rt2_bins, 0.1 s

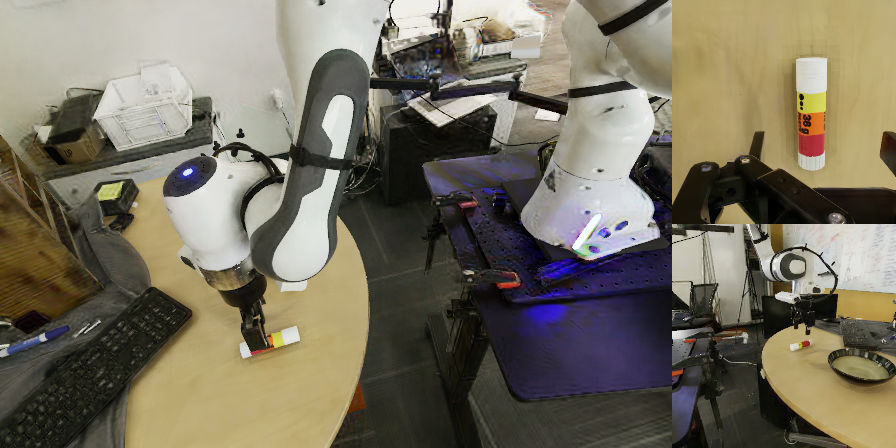R 589 110 79, 0 0 -100, -16 99 0, 88. Camera 420 459 654, 2 -71 -70, -99 8 -10

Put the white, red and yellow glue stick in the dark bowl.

0 128 128 118 128 128 129 0
